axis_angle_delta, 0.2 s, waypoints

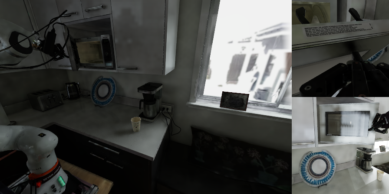R 409 207 631, 89 2 -45, -45 0 -89, 0. Camera -188 -683 644, 86 36 -36, 38 -92 -2

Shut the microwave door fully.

position: 3.0 -3.3 -0.8; rotation: -0.34 -0.33 -0.88 2.3
